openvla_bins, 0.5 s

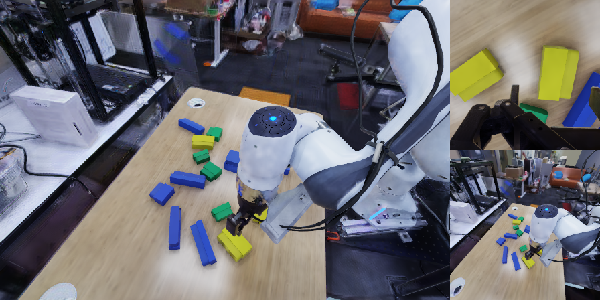R 60 190 581, -4 70 72, -72 48 -50, 76. Camera 686, 5 -69 -72

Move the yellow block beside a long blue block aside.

121 143 143 129 130 130 223
